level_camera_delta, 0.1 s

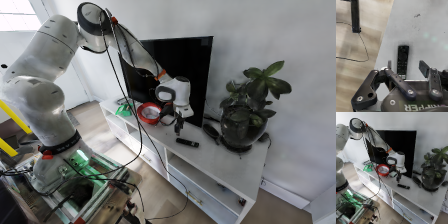R 36 525 583, -6 100 2, 38 0 93, 66. Camera 633, -4 54 84, 100 8 0

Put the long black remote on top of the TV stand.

done
